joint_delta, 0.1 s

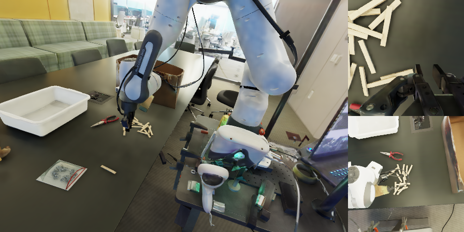R joints 15 35 -6 -132 7 167 -13, 499 66 73, -1 0 -100, -28 96 0, 21. Camera 89 662 599, 25 -82 -51, -91 -38 16

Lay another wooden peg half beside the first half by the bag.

R435495518502481502415499
